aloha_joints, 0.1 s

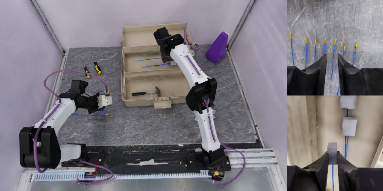R joints 26 134 142 -75 32 107, 511 -115 193, 53 -31 -79, -85 -14 -51, 16. L joints -1 72 42 -37 35 77, 260 229 86, 29 -59 -75, -96 -16 -24, 18. Camera -166 -18 943, 50 3 -86, 2 -100 -2
[-0.021, 1.259, 0.724, -0.651, 0.611, 1.350, 0.20, 0.455, 2.342, 2.480, -1.306, 0.555, 1.870, 0.18]

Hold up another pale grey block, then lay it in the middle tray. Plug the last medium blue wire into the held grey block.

[0.023, 1.295, 0.716, -0.823, 0.622, 1.474, 0.19, 0.451, 2.371, 2.477, -1.323, 0.523, 1.880, 0.00]
